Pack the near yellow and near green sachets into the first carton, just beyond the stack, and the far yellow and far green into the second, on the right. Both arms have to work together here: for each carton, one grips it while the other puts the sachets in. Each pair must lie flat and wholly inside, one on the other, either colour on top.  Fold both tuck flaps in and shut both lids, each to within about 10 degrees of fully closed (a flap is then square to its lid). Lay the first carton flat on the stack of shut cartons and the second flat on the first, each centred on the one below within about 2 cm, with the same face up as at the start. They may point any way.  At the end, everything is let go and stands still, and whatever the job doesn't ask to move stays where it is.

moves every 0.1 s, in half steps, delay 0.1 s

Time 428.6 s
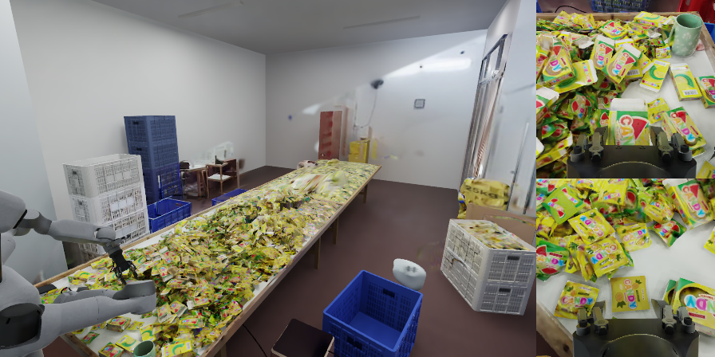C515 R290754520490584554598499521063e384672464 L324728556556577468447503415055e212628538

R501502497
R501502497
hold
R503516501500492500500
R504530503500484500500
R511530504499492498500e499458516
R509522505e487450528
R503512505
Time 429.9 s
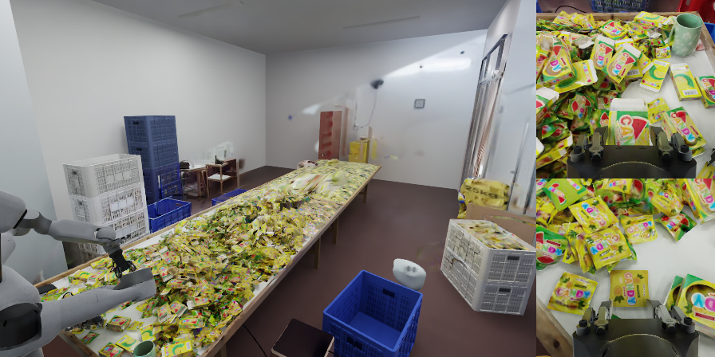C515 R290760520486584553596499527047e382662469 L324728556556577468447503415055e212628538

R502476499500500500460
R502454499500500500460e504456505
R503440501e505448502
R501440502
R530428497500488500490
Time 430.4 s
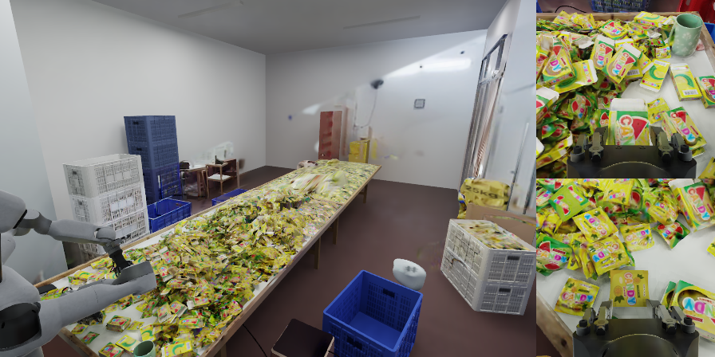C515 R290752519486584552596499527047e385654468 L324728556556577468447503415055e212628538

R562414500500478500490
R590418499501478497490
R595430491499478498490
R604438486496478497490
R606440490498478496490
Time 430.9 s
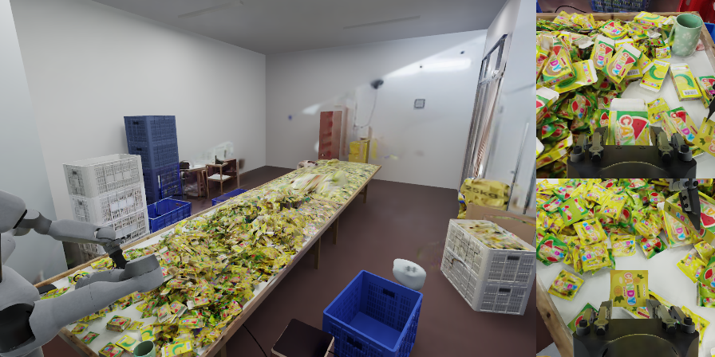C515 R308734517477585547589499545047e399636448 L324728556556577468447503415055e212628538

R606442494498478496490e528422390
R607442496496480497490e513420401
R606446532497478493490
R597454560497474493490
R587460590497476493490e464440541
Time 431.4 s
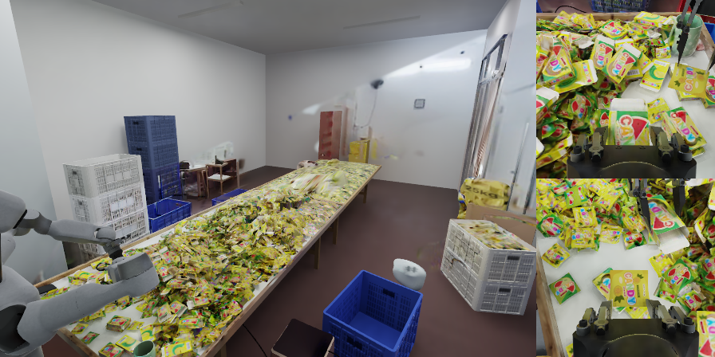C515 R333720517469588537575499566047e405620427 L324728556556577468447503415055e212628538

R577468603496478491490e446434572
R551482600499482489490
R525494586500488491490
R486514555498494496490e453480569
R464522541e453482560
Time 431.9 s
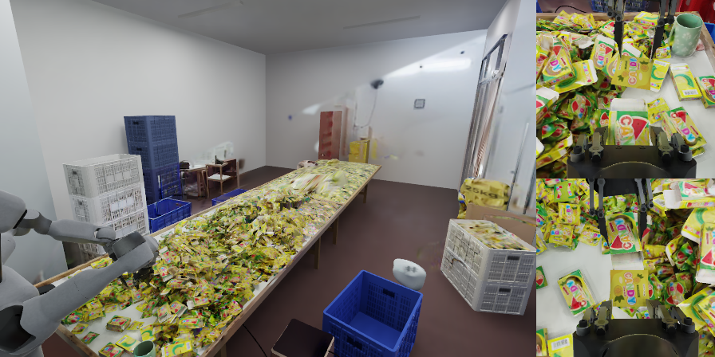C515 R343716538468590529562497578047e395611442 L324728556556577468447503415055e212628538

R480514518
R497502508
R505500502
hold
hold
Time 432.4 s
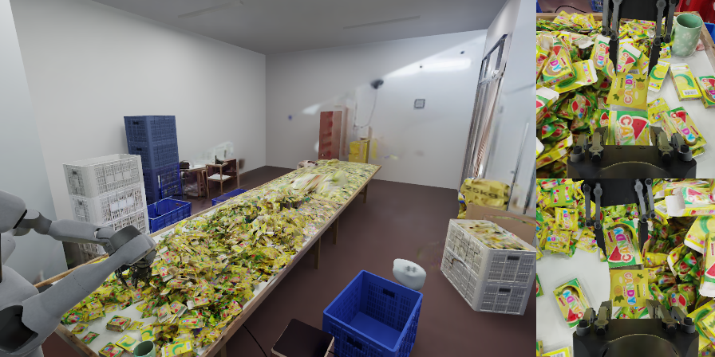C515 R339718542469591528562497578047e389609449 L324728556556577468447503415055e212628538

hold
R499508503500498500490
R496514502499498498490
R492512502e474482521
R487506506e468476522
R493500503
R490498498
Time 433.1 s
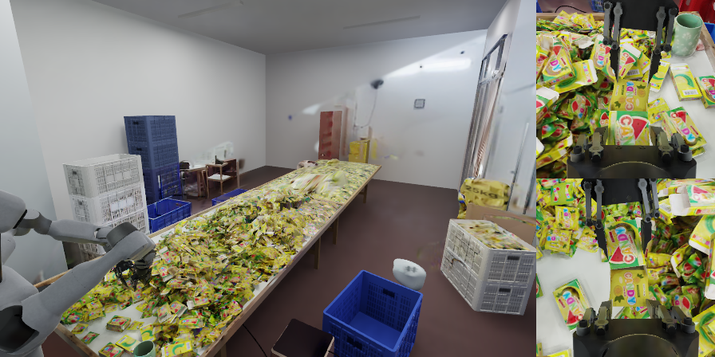C515 R338721543469591528562497579047e386607452 L324728556556577468447503415055e212628538

R488500499500496500490
R489502505e479488517
R481504520498488501490e469494532
R477506526496482500490
R472508531498482501490
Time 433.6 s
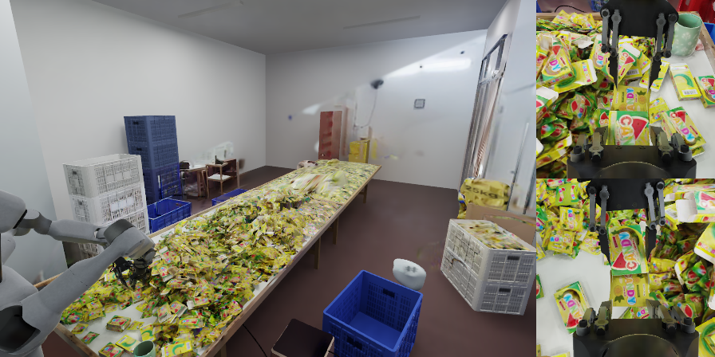C515 R335721545467591525556498582047e382606455 L324728555555577468447503415055e212628538

R472508531498482501490
R483504519498490501490
R494500512e504512505
Re510508498
hold
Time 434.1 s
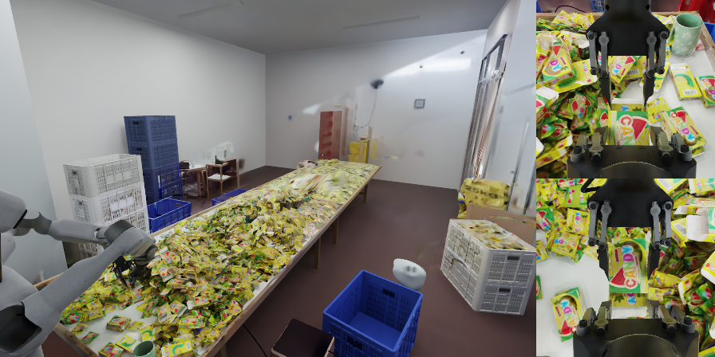C515 R331723550465591521548499588047e378609462 L324728556555577468447503415055e212628538

hold
hold
hold
R501498497500500500515
R503498496500500500515
R525490484500500500513
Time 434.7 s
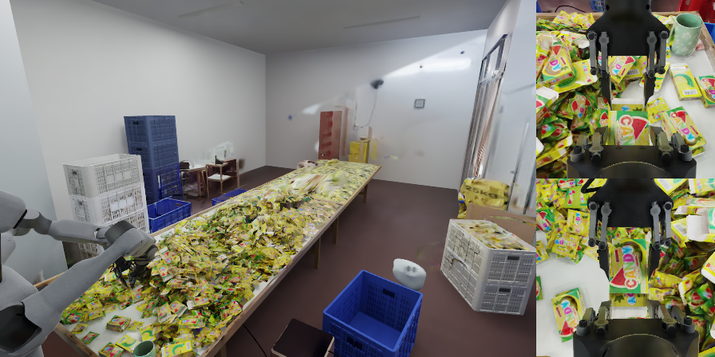C515 R331723549464591521548499587052e379609461 L324728556555577468447503415055e212628538

R545480470
R532486450498516496500e537482447
R503500432496530495500e530476446
R458514411491538495500
R444524405489548490500
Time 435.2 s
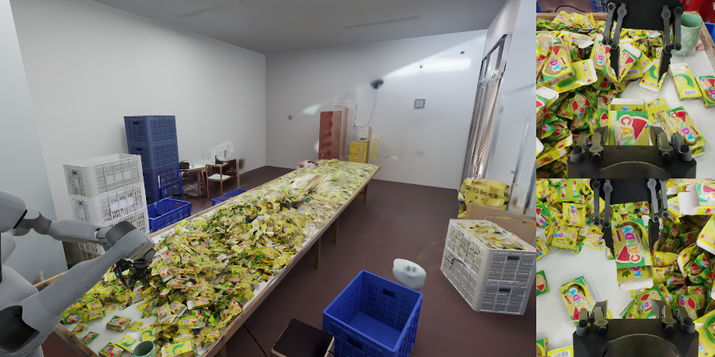C515 R336721539471592525563499578060e384606453 L324728556555577468447503415055e212628538

R424532401492548493500
R420534405495548494500e458464518
R413540413496544497500e441466539
R415542423499542498500
R412546426500542500500
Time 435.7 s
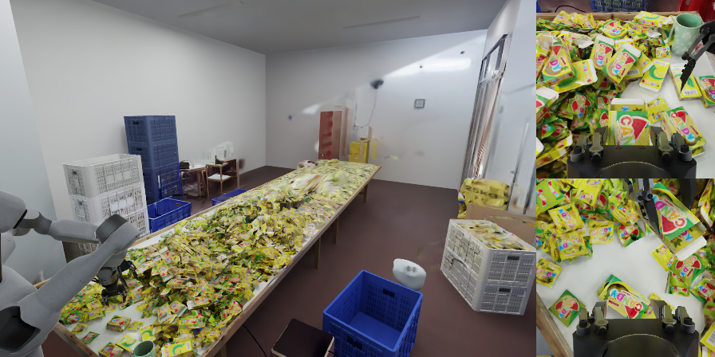C515 R317729520488594531592499540060e378602455 L324728556555577468447503415055e212628538

R409546428502540499500e472566577
R407546429503540501500e474598585
R400550428500542504500
R416560449499536503500
R435570469498532501500e505732557
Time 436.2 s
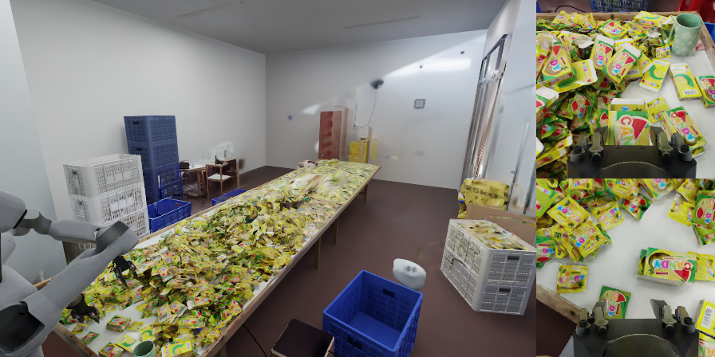C515 R294740505501593537600498500060e368618474 L324728556555577468447503415055e212628538

R463548482497520504500e518670525
R479520483496508506500
R502496504
hold
hold
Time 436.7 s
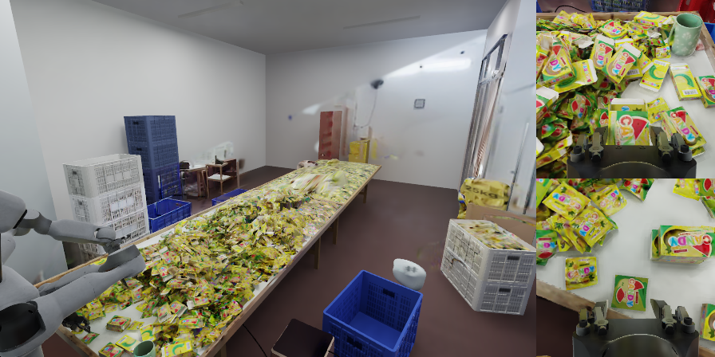C515 R287748502505593536599500488060e368645480 L324728556555577468447503415055e212628538

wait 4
R500520500
R502540499
R501552497e504564498
R499552498e505570496
R499542494
R501528497
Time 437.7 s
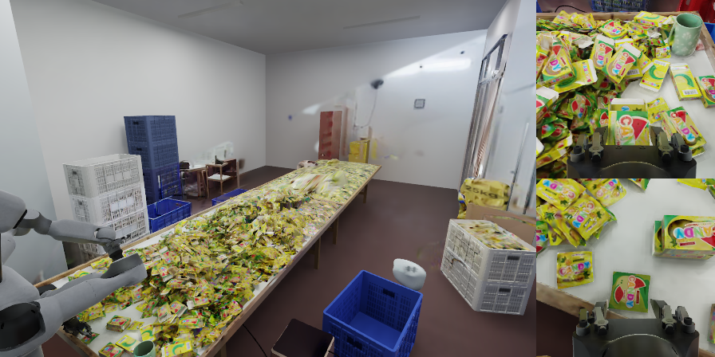C515 R288757502505593536599500488060e369654480 L324728556555577468447503415055e212628538

R498520496
R497516495
R494510492497500499460
R493506490497500499460
R496504491498498501460
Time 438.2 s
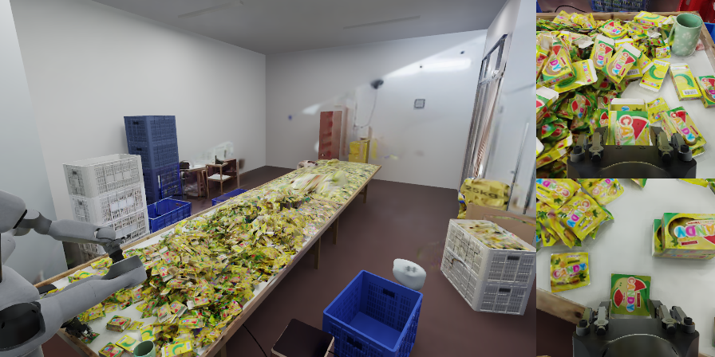C515 R288760504506593537599499487049e369656480 L324728556555577468447503415055e212628538

R496502491498498501460
R499500498498498501460
R503498507498500501460
R500476504
R499456503
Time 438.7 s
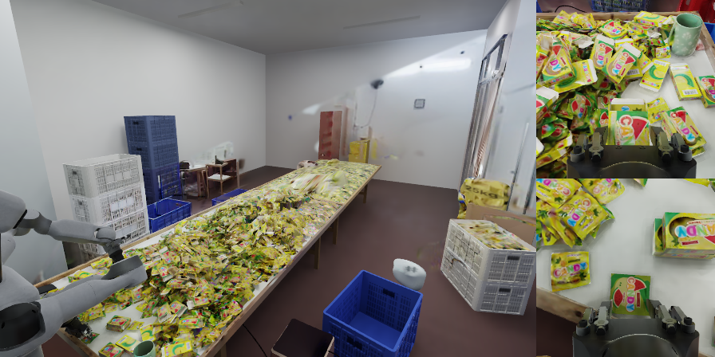C515 R288759503505593535599499487047e369655480 L324728556555577468447503415055e212628538

R497444504e513480494
R498444501e513482494
R526428503500480500490
R557412508500462500490
R585416526500460500490
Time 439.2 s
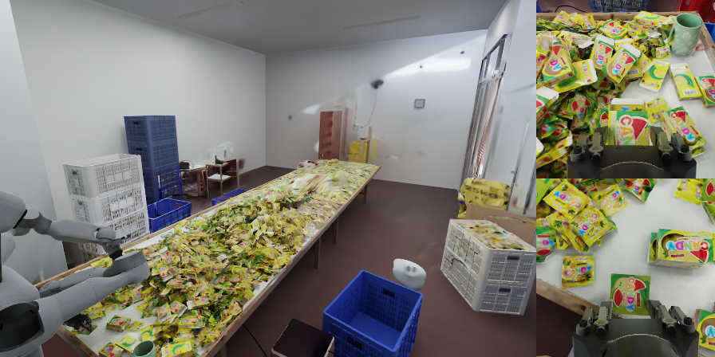C515 R292744503502594534600499497047e377648474 L324728556555577468447503415055e212628538

R593432533499460498490e601442390
R602438543499462498490e586448387
R599440542498462501490
R604438548499462498490
R604440548499462498490e461302432
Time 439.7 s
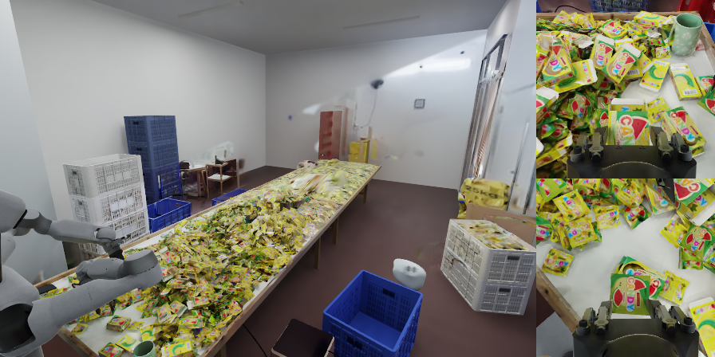C515 R315728510488595529593501537047e397629449 L324728556555577468447503415055e212628538

R609442563497458493490e410290469
R617446575494450487490e386326498
R625448596491442485490e399392530
R625448611489434481490e407440557
R599460612489440481490e411474579
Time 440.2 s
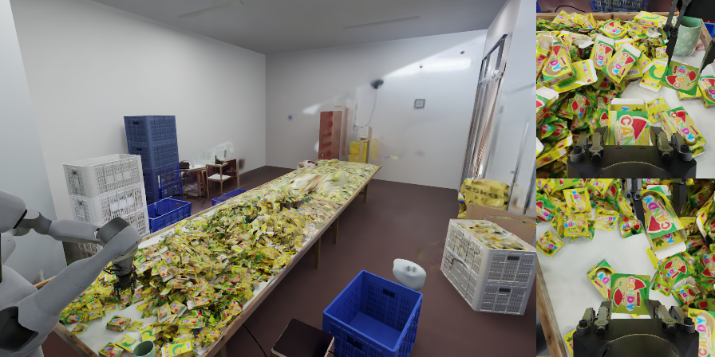C515 R333719523480596520573501569047e384599446 L324728556555577468447503415055e212628538

R574472609490450483490e418500589
R521494587497476488490e443516571
R474516557
R471514523
R489502510
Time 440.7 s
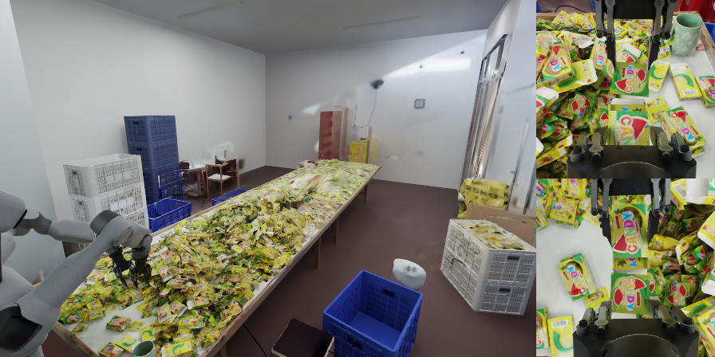C515 R340717541485598509552500586047e370599461 L324728556555577468447503415055e212628538

R503496505
R503498505
R502498504
hold
hold
